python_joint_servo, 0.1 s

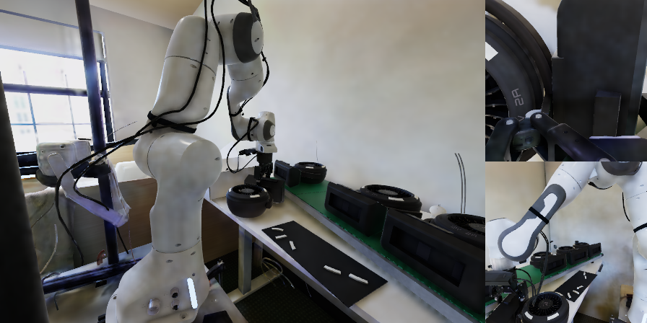R joints 18 16 16 -123 -6 138 102, 470 315 82, -1 1 -100, 89 45 -1, 85. Camera -75 -438 381, 48 85 -20, 87 -49 1
arm.servo_j([0.311, 0.273, 0.278, -2.155, -0.097, 2.413, 1.777])
arm.gripper.move(0.085)

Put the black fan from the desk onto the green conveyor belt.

arm.servo_j([0.310, 0.259, 0.278, -2.174, -0.106, 2.428, 1.782])
